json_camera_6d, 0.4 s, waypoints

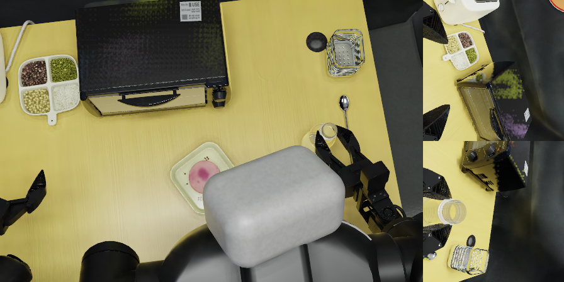R 270 -22 1186, -34 -75 56, 93 -37 6, 34. L -394 43 1054, 22 -68 70, 96 29 -1, 92. Camera 1339, 0 -18 -98
{"right": {"position": [0.270, -0.022, 1.186], "rotation": [-0.160, -0.543, -0.824, 0.928, -0.368, 0.062], "gripper": 0.034}, "left": {"position": [-0.394, 0.043, 1.054], "rotation": [0.194, -0.671, -0.715, 0.957, 0.290, -0.013], "gripper": 0.092}}

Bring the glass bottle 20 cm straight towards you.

{"right": {"position": [0.271, -0.017, 1.195], "rotation": [-0.158, -0.542, -0.825, 0.928, -0.367, 0.064], "gripper": 0.032}, "left": {"position": [-0.394, 0.043, 1.054], "rotation": [0.194, -0.671, -0.715, 0.957, 0.290, -0.013], "gripper": 0.092}}
